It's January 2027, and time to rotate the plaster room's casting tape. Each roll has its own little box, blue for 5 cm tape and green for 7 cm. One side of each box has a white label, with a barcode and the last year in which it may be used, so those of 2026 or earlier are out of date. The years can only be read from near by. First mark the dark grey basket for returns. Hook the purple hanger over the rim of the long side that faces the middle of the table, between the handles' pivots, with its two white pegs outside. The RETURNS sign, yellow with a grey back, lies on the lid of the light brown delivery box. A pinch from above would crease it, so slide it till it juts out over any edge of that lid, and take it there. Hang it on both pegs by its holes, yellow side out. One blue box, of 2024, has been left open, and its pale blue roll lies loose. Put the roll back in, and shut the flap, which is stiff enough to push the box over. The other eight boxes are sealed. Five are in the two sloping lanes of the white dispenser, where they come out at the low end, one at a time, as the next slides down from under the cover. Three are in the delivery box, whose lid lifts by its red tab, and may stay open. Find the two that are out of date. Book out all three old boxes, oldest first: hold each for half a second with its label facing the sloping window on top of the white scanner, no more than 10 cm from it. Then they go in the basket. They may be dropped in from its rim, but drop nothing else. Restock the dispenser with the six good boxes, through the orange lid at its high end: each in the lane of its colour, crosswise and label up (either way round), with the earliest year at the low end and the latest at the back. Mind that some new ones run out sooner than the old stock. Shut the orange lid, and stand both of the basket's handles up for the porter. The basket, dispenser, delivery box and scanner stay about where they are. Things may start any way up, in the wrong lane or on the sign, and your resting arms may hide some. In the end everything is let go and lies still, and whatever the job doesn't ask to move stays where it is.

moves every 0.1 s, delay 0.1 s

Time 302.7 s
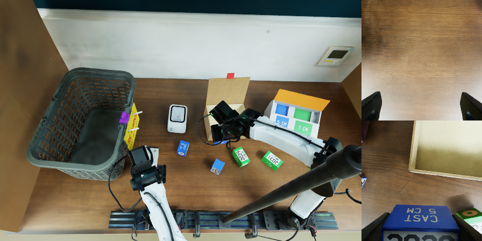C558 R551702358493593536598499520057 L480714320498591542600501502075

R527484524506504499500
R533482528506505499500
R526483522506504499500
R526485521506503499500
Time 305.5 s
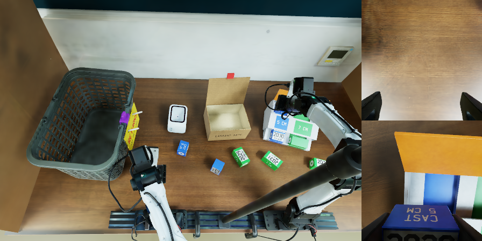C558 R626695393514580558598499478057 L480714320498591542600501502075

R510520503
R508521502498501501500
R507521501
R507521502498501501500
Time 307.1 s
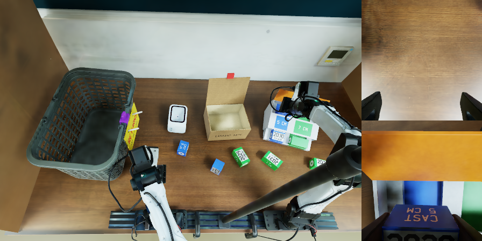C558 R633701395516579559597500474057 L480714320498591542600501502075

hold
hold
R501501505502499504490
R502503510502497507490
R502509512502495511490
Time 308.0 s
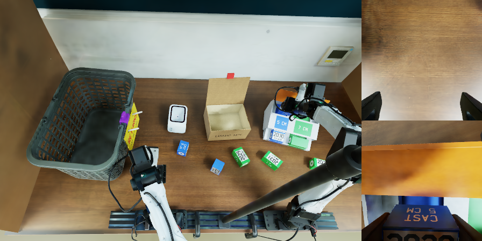C558 R637706399503577563596515478057 L480714320498591542600501502075

R493513506501494509490
R493513505500495506490
R495512504500497504490
R496508503
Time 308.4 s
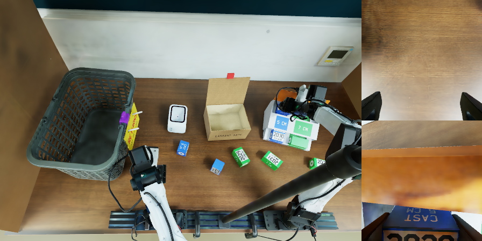C558 R636709402494576565596523483057 L480714320498591542600501502075

R497504501
R497502500
R497501500
R501501499
R505501498
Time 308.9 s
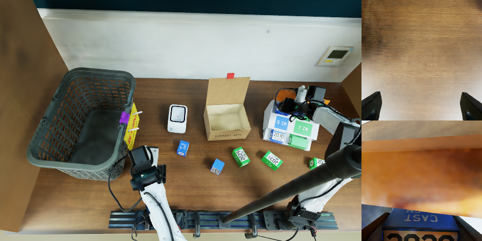C558 R636711402492575565596524484057 L480714320498591542600501502075

R506502498499501497490
R504503499498502493490
R500505500496504487490
R499506501495507482490
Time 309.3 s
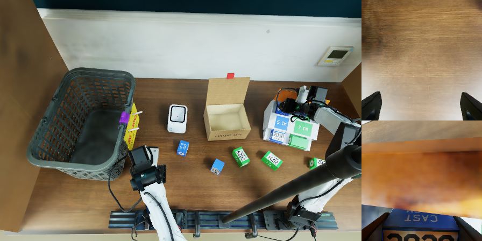C558 R637711402493576565596523483057 L480714320498591542600501502075

R498506502495509481490
R498505502495509482490
R500502502496507488490
R501499502498505493490
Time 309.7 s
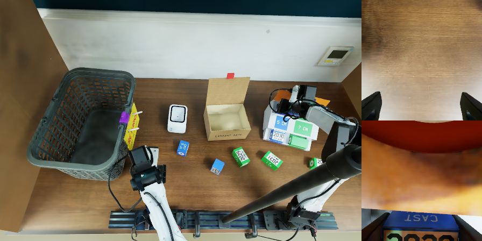C558 R636713402508578562597507479057 L480714320498591542600501502075

R501498503499504496518
R501497503500504497518
R501497503500504498512
R499497503500503498500
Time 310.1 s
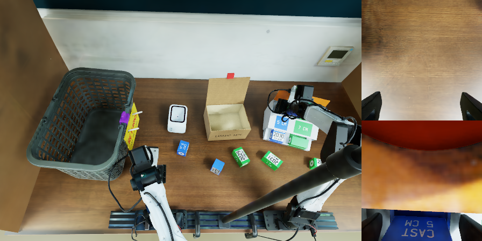C558 R636713402513579560597502476074 L480714320498591542600501502075

R499497503
R500497502
R499492496
R498487491
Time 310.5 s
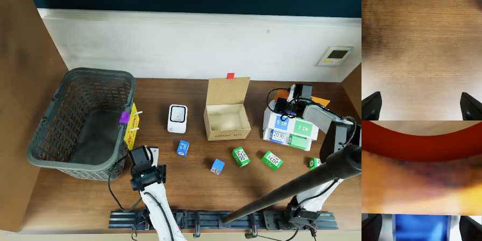C558 R636713403516579560597500474074 L480714320498591542600501502075

R496480488
R496471488
R496459487504499500500
R496454487504499500500
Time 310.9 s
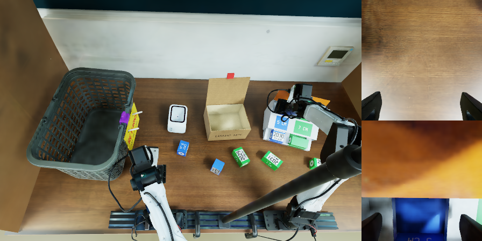C558 R635712400516581557597499474074 L480714320498591542600501502075

R496452490505500500500
R497450494506500500500
R498460497506499500500
R499470500506499500500
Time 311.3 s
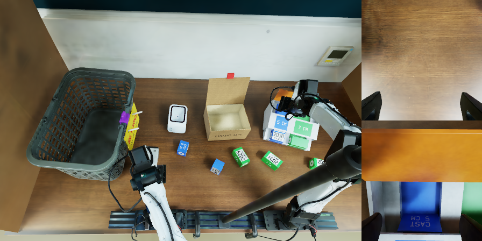C558 R634702395516582556596499474074 L480714320498591542600501502075

R499480500505499500500
R499484499504499500500
R499484499504499500500
R499484499504499500500
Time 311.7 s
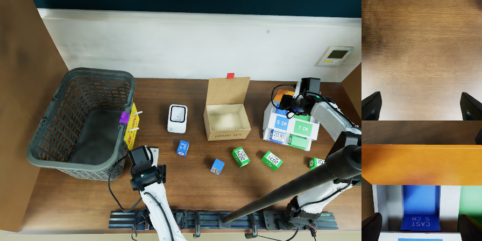C558 R634700396516581557596500474074 L480714320498591542600501502075

R499486499504499500500
R499490499
R499497499
R499502499
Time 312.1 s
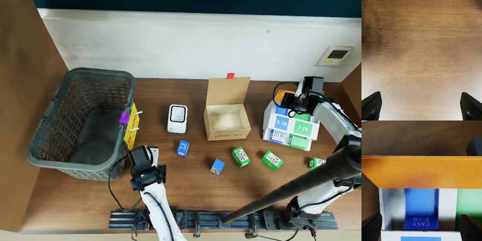C558 R634695396516579560596500474074 L480714320498591542600501502075

R499503499
R499503499
R499503499
R500503499
R500503499
R500503499
R500503499
R500502499
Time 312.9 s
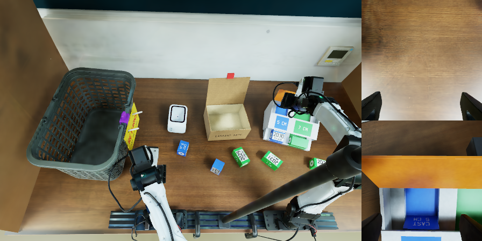C558 R634695395516578560597500474074 L480714320498591542600501502075

hold
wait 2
R498505493
R496511485
R493517475500500500508
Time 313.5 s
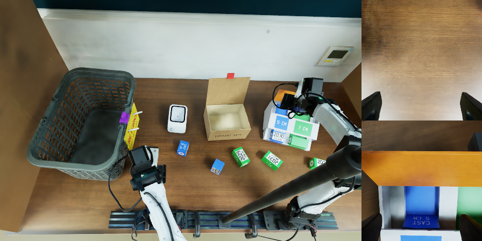C558 R634697394516579560597500474074 L480714320498591542600501502075

R490519470501500500508
R489517472
R489519471500501500506
R490520471501501500506
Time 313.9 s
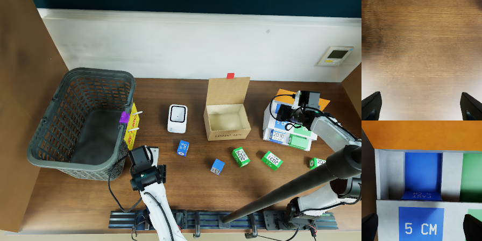C558 R631703385515578561597501476083 L480714320498591542600501502075

R490523467
R494518474500503499500
R495516476500504499500
R496515479501504499500
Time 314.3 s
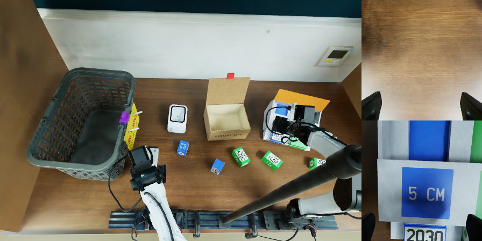C558 R627709375513577562598501478087 L480714320498591542600501502075

R497515478501504499500
R498513481500504499500
R499510485500504499500
R500508489500504500500
